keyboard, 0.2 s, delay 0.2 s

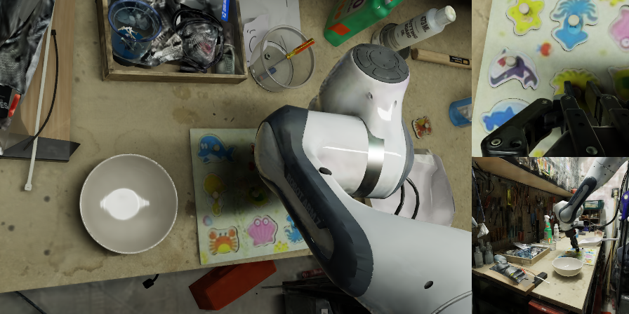R 481 687 92, 26 91 -31, -94 17 -28, 20. Camera 715, 47 87 16, 88 -48 0

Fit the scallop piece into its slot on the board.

> d2 r13 w1 z12
